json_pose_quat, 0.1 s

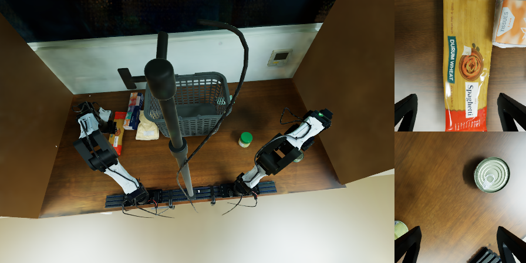R 187 -539 178, 12 -11 -99, -81 -58 -4, 80. L 376 451 110, 28 6 -96, -6 -100 -8, 80. Camera -164 -29 1014, 47 -3 -88, -8 -100 -1
{"right": {"position": [0.187, -0.539, 0.178], "rotation": [0.022, 0.885, -0.458, 0.082], "gripper": 0.080}, "left": {"position": [0.376, 0.451, 0.110], "rotation": [0.035, -0.989, 0.036, -0.141], "gripper": 0.080}}

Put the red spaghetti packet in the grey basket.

{"right": {"position": [0.158, -0.583, 0.130], "rotation": [0.029, 0.842, -0.535, 0.054]}, "left": {"position": [0.379, 0.439, 0.106], "rotation": [-0.008, -0.986, 0.034, -0.164]}}
